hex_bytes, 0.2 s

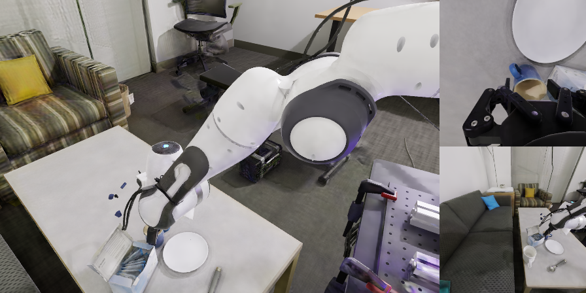R -203 730 553, -20 98 1, -7 0 -100, 77. Camera 779, 0 58 81, 100 0 0

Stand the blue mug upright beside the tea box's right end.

80180066F800800800200
